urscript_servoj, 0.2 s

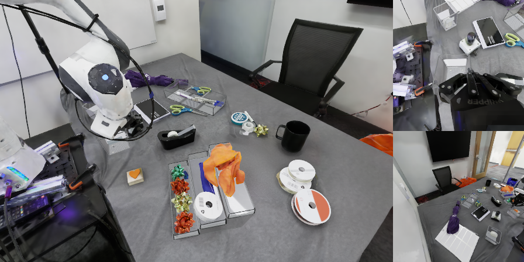R joints 7 6 -36 -150 48 131 32, 355 -95 128, 8 53 -84, 97 -22 -4, 3. Camera 262 -714 603, 41 62 -67, 81 -59 -5
servoj([0.1136, 0.1072, -0.6288, -2.6258, 0.8399, 2.2886, 0.5528])
rq_move(247)

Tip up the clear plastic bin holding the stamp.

servoj([0.0501, 0.2734, -0.5895, -2.5525, 1.0037, 2.1313, 0.3917])
rq_move(254)
